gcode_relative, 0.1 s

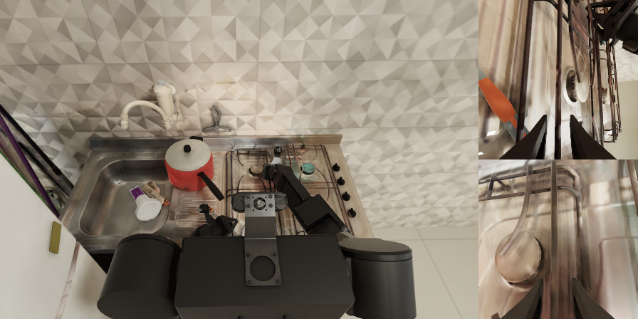R 629 -98 153, 64 20 -75, 1 -97 -25, 27. L 374 54 165, 61 -64 -46, 3 -56 83, 22. Camera -188 34 1092, 69 0 -72, -1 -100 0

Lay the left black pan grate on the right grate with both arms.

T1 G91 G1 X0.0 Y0.0 Z0.0 A0.0 B0.0 C0.0 S24.9
T2 G91 G1 X0.0 Y0.0 Z0.0 A0.0 B0.0 C0.0 S21.1
